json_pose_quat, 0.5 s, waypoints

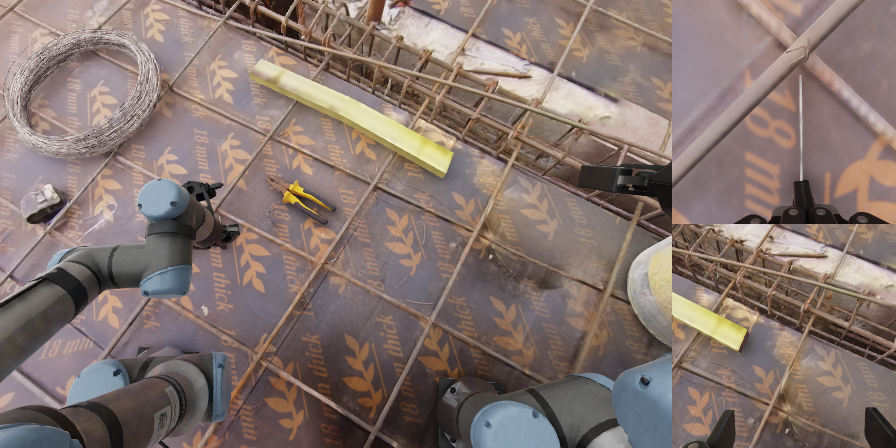R 375 -404 428, 49 0 -87, 1 -100 1, 88. L 325 261 19, 0 0 -100, 35 -94 0, 1. Camera 141 -62 877, 29 5 -96, 9 -100 -3
{"right": {"position": [0.375, -0.404, 0.428], "rotation": [0.004, 0.967, 0.005, 0.255], "gripper": 0.088}, "left": {"position": [0.325, 0.261, 0.019], "rotation": [0.001, 0.984, 0.179, -0.002], "gripper": 0.001}}

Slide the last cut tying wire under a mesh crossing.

{"left": {"position": [0.345, 0.270, 0.016], "gripper": 0.000}}
